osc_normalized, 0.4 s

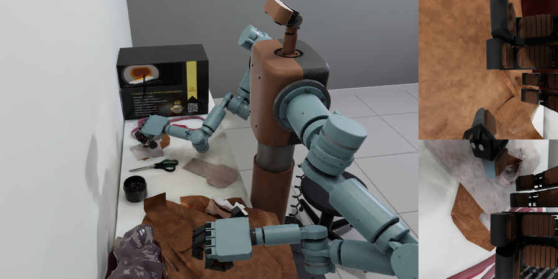R 505 -320 28, -8 -21 -97, -57 81 -13, 26, tips -70 -78 103, -79 -121 115, -50 -119 108, -14 -82 62, 5 -92 53. L 274 388 150, -9 -24 -97, 95 26 -15, 60, tips -74 72 109, -83 141 115, -60 154 113, -12 83 61, 8 92 53. Camera 356 1006 943, -8 -82 -56, -99 10 0

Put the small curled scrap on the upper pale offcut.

[-0.002, 0.007, -0.025, -0.012, -0.001, 0.012, 0.49, -0.009, 0.019, 0.021, 0.000, 0.000, 0.000, -0.030, -0.073, 0.029, 0.000, 0.000, 0.000, 0.000, 0.000, 0.000, 0.000, 0.000, 0.000, 0.000, 0.000, 0.000, 0.18, 0.000, 0.000, 0.000, 0.000, 0.000, 0.000, 0.000, 0.000, 0.000, 0.000, 0.000, 0.000, 0.000, 0.000, 0.000]
